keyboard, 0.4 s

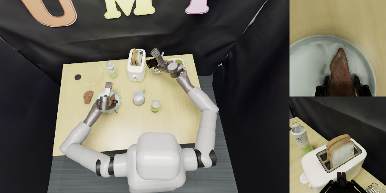R 6 1014 663, -68 47 56, 64 0 77, 0. L -273 1211 416, 3 93 37, 100 0 -9, 53. Camera 1234, -1 94 35, 100 1 0

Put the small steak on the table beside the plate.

L> r1 x41
